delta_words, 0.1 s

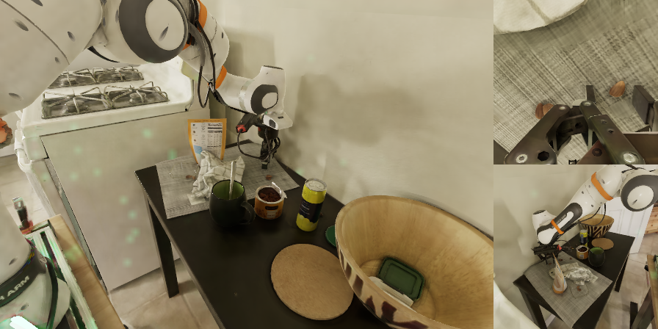R 97 499 805, 2 100 -2, 24 2 97, 43. Camera 519, 3 53 85, 100 -5 0

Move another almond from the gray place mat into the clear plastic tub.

R left 3 down 6 away 4 tipaway 1 cw 1 tipleft 1 close 1
